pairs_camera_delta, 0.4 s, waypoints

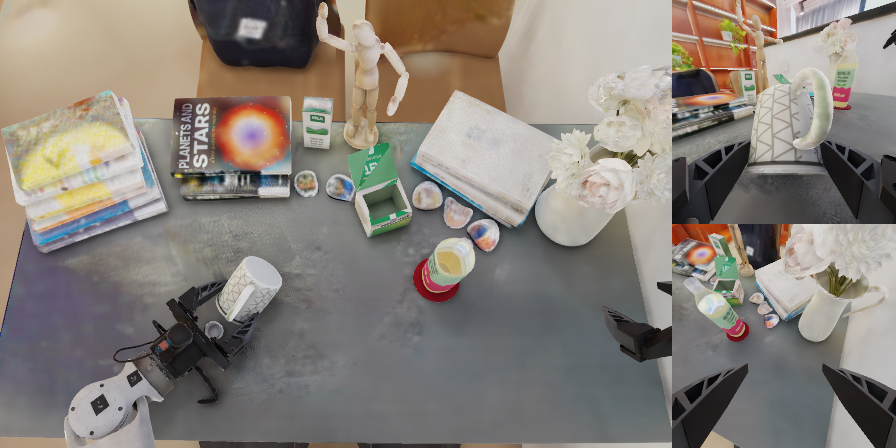R 412 110 644, -23 -24 94, 92 -36 13, 89. L -164 130 815, 69 -59 42, 71 66 -24, 77. Camera 866, 1 -34 -94

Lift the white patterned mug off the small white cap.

R: grip=+1 | L: position x=+1 y=-4 z=-1 rotation rx=+0.6 ry=-0.6 rz=+1.6 grip=-16
